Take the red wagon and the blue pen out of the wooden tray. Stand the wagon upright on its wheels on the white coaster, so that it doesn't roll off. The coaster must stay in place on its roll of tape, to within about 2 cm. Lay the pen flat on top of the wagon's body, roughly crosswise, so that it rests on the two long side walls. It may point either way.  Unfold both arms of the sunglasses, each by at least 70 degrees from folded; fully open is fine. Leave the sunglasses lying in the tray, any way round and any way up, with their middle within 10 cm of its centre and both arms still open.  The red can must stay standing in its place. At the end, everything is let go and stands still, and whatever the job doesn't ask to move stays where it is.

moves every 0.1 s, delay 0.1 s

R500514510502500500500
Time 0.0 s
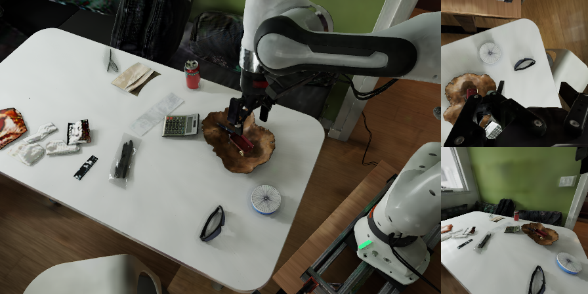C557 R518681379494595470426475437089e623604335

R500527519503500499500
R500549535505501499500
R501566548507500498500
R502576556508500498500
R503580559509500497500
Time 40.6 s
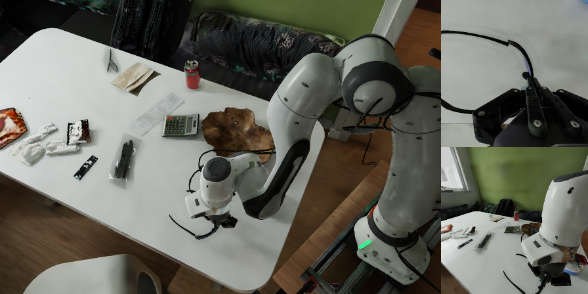C557 R496772352499600497588500453005e575624373

R541456569504511497495
R551476584504515496495
R554488587503516496495
R551493584501517497495
R548495581501517498495
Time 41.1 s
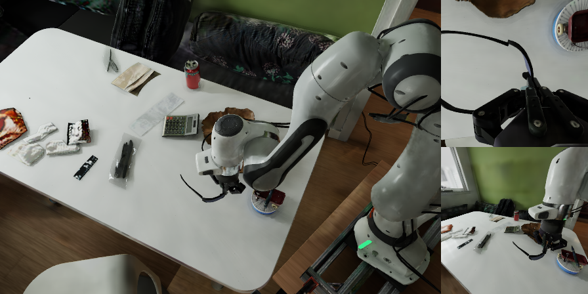C557 R505759378499600499579500438005e590614368

R545498580501517498495
R543500579501517499495
R539503575500517499495
R533504573499516500495
R523516555499512501495
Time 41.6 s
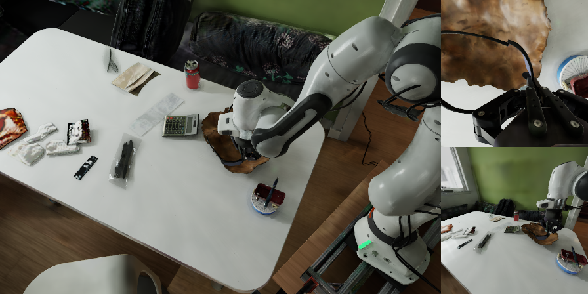C557 R521759409501600501561500421005e596614373

R515529539498508501495
R506538519498503501495
R500541506
R495534499
R494526498
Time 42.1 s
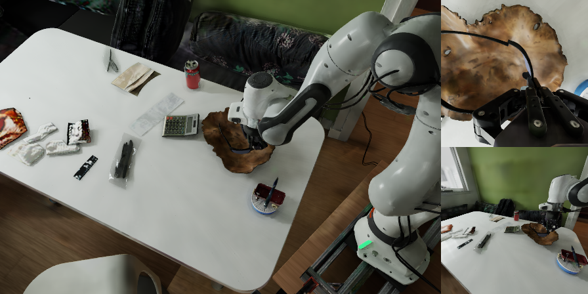C557 R527769422501600501554500416005e596618382

R495515500
R497507502
R498503502
R499501502
hold
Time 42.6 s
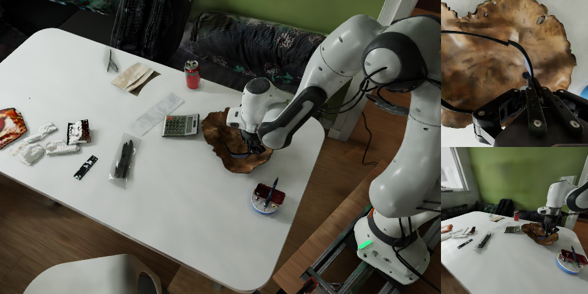C557 R526774422500600500554500416005e594622386

hold
hold
R500501500500500500522
R500501500500500500522
R500500500500500500520
R500500500500500500511
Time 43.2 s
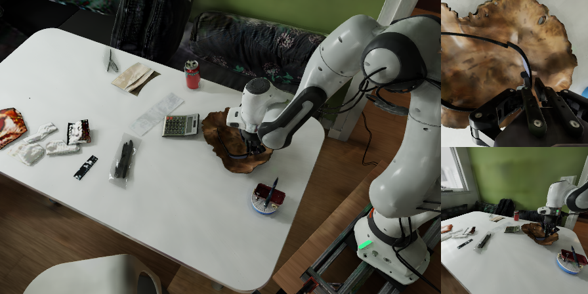C557 R526774422500600500554500416020e594622386

R500490500
R500479500
R500463499499500500509
R503448498499500499509
R508436498499499498519
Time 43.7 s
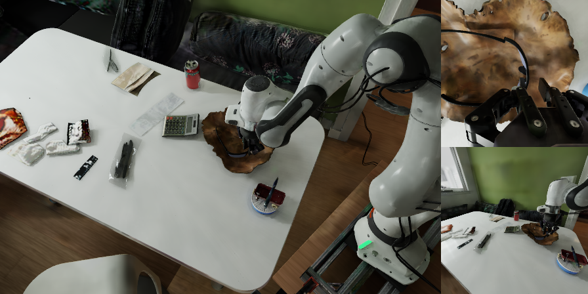C557 R524770422498600500553501415033e595620384

R512429497500498497512
R514437495500498496515
R516449493500498496505
R516468492500498496500
R516483491499498497500
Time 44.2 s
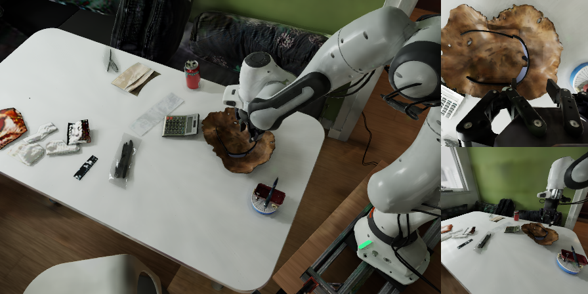C557 R522749424498600501552502415053e599612371

R516493491498498497500
R515498491498498498500
R513498492498498498500
R512497492498498498500
R510496494
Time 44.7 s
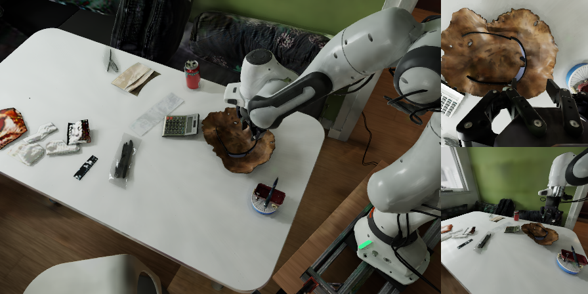C557 R524747423499600500553501415053e599610367

R507496496
R504497498
R502498499
hold
hold
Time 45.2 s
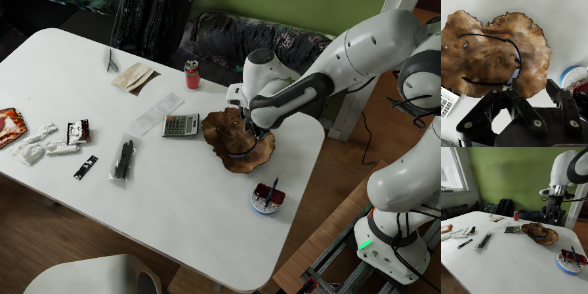C557 R526746422501600500554499416053e600609364

R499501501
R498501501
R498501500
R498501500
R498501500
R498501500
R498501500
R498501500
R498501500
R498501500
R498501500
R498501500
R498501500
R498501501
R498500501
R498500501
R498499501
hold
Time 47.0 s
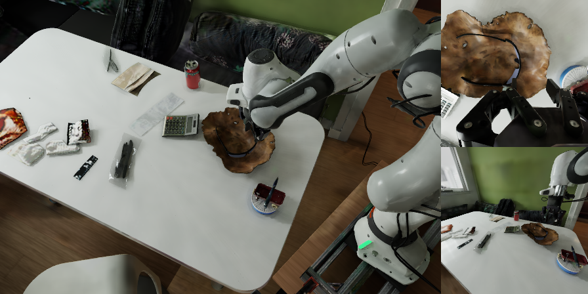C557 R526746422501600499554499416053e600609364

hold
hold
hold
hold
hold
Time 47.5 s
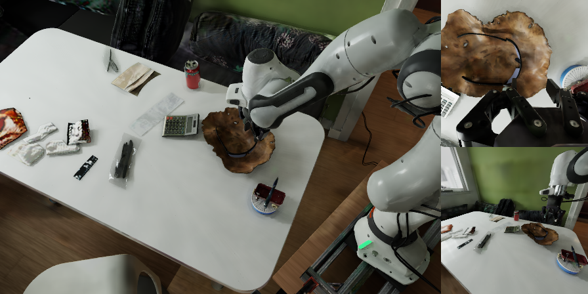C557 R526746422501600500554499416053e600609364

hold
hold
hold
hold
hold
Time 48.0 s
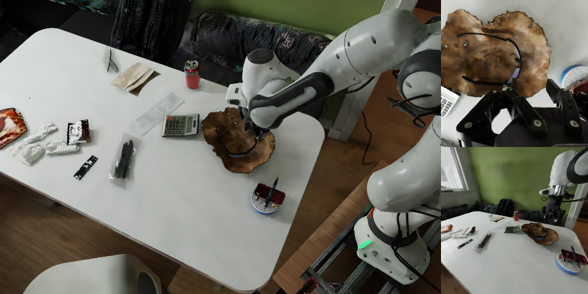C557 R526746422501600500554499416053e600609364

hold
hold
hold
hold
hold
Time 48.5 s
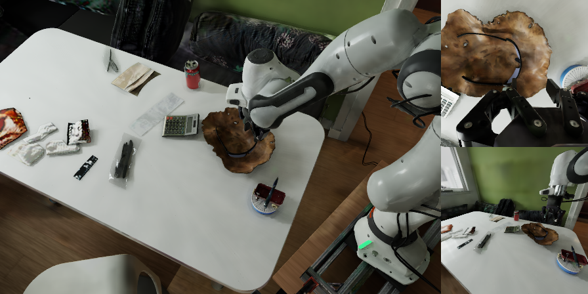C557 R526746422501600500554499416053e600609364

done
